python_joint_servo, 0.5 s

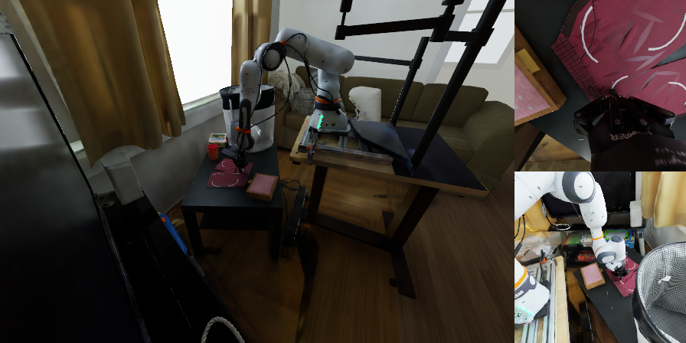R joints 28 72 -1 -108 27 179 109, 450 177 19, -1 0 -100, 94 -34 -1, 1. Camera -36 1172 744, 29 -78 -55, -94 -35 0
arm.servo_j([0.484, 1.252, -0.012, -1.886, 0.476, 3.117, 1.902])
arm.gripper.move(0.001)

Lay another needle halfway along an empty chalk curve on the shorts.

arm.servo_j([0.486, 1.249, -0.014, -1.886, 0.476, 3.113, 1.902])
arm.gripper.move(0.026)
